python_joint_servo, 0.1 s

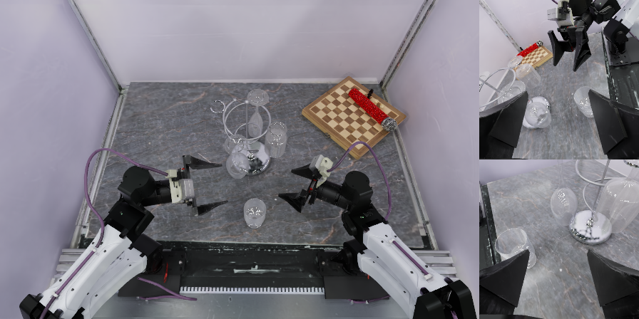R joints 19 40 11 21 -42 -4, 203 -113 165, 47 88 -11, 88 -47 -4, 88. L joints -30 33 29 5 50 20, 147 80 279, 17 -98 1, -92 -17 -35, 90. Camera -167 9 952, 50 3 -87, 1 -100 -3
right.servo_j([0.334, 0.704, 0.196, 0.359, -0.734, -0.061])
right.gripper.move(0.088)
left.servo_j([-0.515, 0.571, 0.501, 0.079, 0.874, 0.357])
left.gripper.move(0.090)

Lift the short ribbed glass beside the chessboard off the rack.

right.servo_j([0.249, 0.942, 0.252, 0.658, -0.605, 0.003])
right.gripper.move(0.089)
left.servo_j([-0.593, 0.596, 0.503, 0.094, 0.865, 0.910])
